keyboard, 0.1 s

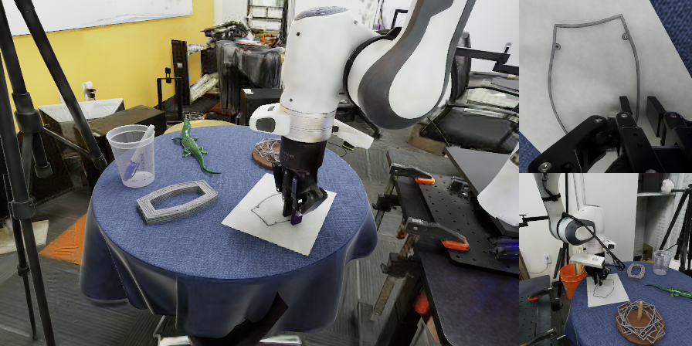R 85 363 457, 0 100 0, 50 0 -87, 23. Camera 378, 3 52 86, 100 -6 0

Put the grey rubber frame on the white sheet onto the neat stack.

> f1 w1 x1
